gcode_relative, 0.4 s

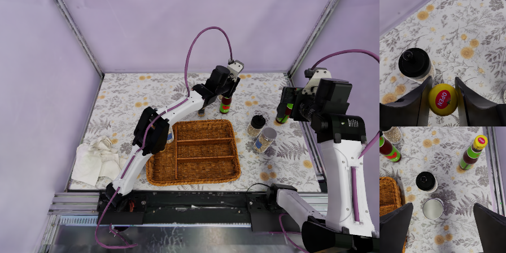R 271 -336 304, 80 -8 -59, -10 -99 0, 85. L 491 -170 170, 66 -63 -40, -69 -72 0, 30. Camera -121 12 855, 50 2 -86, 1 -100 -2

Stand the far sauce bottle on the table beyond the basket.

T1 G91 G1 X0.0 Y0.0 Z0.0 A0.0 B-0.1 C0.0 S85.2
T2 G91 G1 X-1.0 Y0.6 Z13.3 A0.2 B0.2 C0.1 S16.8
